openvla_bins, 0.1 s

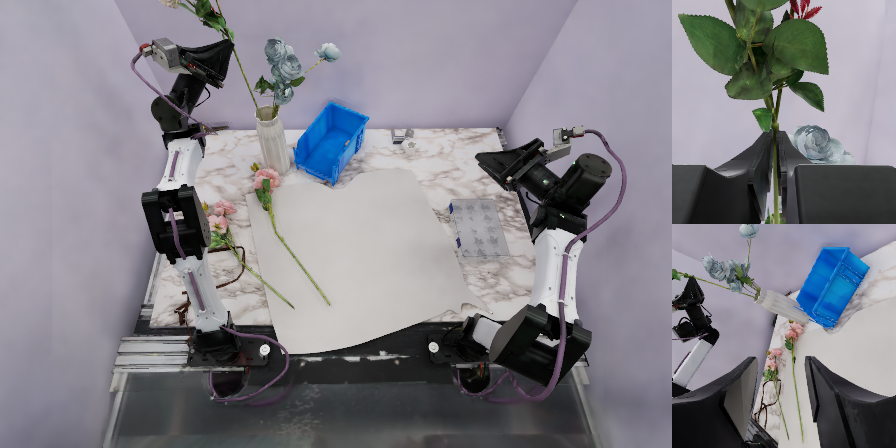R 331 -143 792, -54 -70 46, 49 19 85, 40. L -245 -397 791, 54 -81 -23, 73 58 -36, 2. Camera 970, 1 -49 -87

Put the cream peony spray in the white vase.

128 128 128 128 128 128 118 128 133 141 128 129 127 0
